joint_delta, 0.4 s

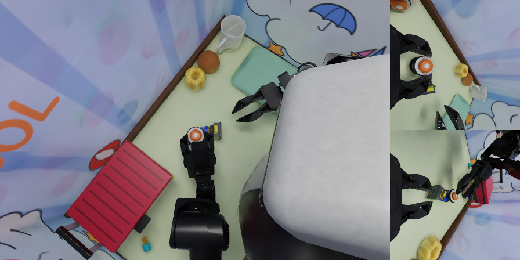R joints 59 -32 -14 -128 -7 -4 44, 201 -173 106, 45 74 -50, 86 -52 1, 25. L joints 13 33 -39 -144 20 58 10, 280 -33 112, 53 -58 -62, -74 -67 0, 52. Camera 200 85 871, 12 -17 -98, -82 -58 0

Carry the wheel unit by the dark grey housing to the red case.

L396535474504519553401516
